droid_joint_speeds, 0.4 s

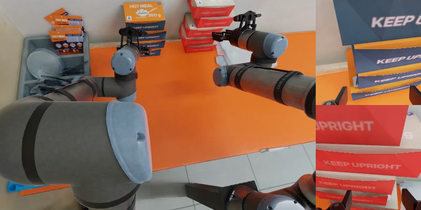R joints -87 -120 -109 13 95 -1, 752 -377 174, 80 13 -59, 14 -99 -4, 74. L joints -98 -129 -101 10 84 -1, 754 28 116, 74 -22 -64, -23 -97 7, 87. Camera 187 83 770, 36 -15 -92, -17 -98 9

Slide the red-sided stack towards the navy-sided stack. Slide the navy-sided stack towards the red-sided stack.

[-0.10, -0.09, 0.07, -0.12, 0.22, -0.13, 0.08, 0.08, -0.02, 0.01, -0.10, -0.17, 0.11, 0.00]
